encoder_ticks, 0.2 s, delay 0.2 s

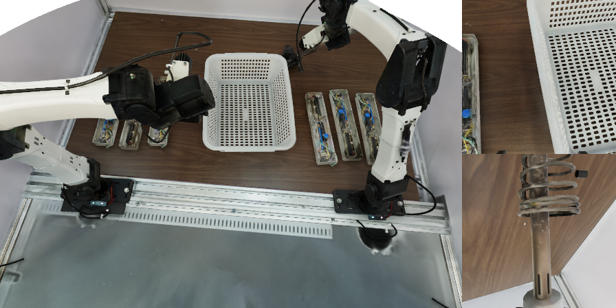R joints 19 125 112 -54 28 -88, 509 -310 134, 48 -34 -81, 87 27 40, 23. L joints -75 83 77 -62 -38 -63, 179 120 218, 66 -13 -74, -12 -99 7, 43. Camera -201 4 776, 40 1 -92, 5 -100 1
2263,3467,3324,1432,2365,1044,23,1190,2992,2924,1341,1620,1337,43

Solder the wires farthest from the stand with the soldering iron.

2238,3441,3378,1368,2365,1025,0,1088,3101,3020,1388,1440,1284,43
